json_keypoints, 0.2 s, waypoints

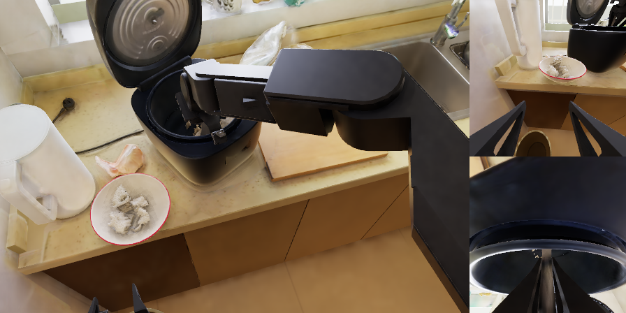R 628 2 171, 27 1 -96, -12 99 -2, 16. L 307 253 89, 97 7 -24, 7 -100 0, 70. Camera 113 71 773, 54 -15 -83, -27 -96 0
{"right": {"points": [595.4, 1.0, 286.6, 630.4, -15.4, 171.6, 625.9, 19.9, 170.7]}, "left": {"points": [190.6, 244.4, 118.4, 309.9, 207.8, 89.3, 303.6, 297.4, 89.6]}}

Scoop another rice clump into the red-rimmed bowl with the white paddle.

{"right": {"points": [595.5, 3.1, 288.0, 630.5, -5.9, 173.2, 628.0, 14.0, 172.6]}, "left": {"points": [190.5, 244.4, 118.4, 309.8, 207.6, 89.3, 303.5, 297.8, 89.6]}}
